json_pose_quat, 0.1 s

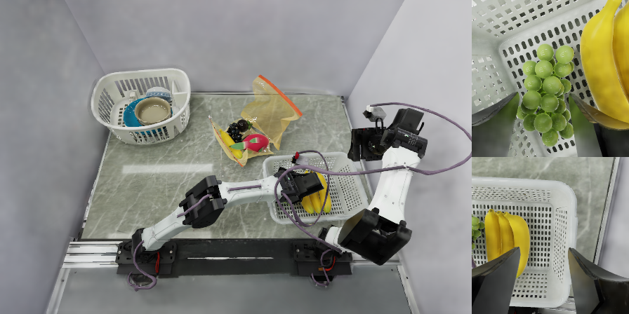R 270 -411 242, 60 7 -80, 11 -99 -1, 54. L 221 -200 64, 63 -18 -75, -31 -95 -2, 58. Camera -174 12 962, 51 -2 -86, -1 -100 1
{"right": {"position": [0.270, -0.411, 0.242], "rotation": [0.020, -0.946, -0.049, -0.319], "gripper": 0.054}, "left": {"position": [0.221, -0.200, 0.064], "rotation": [0.043, 0.925, -0.150, 0.347], "gripper": 0.058}}

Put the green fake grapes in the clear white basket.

{"right": {"position": [0.270, -0.411, 0.241], "rotation": [0.020, -0.946, -0.049, -0.320], "gripper": 0.055}, "left": {"position": [0.221, -0.201, 0.068], "rotation": [0.045, 0.924, -0.150, 0.348], "gripper": 0.060}}
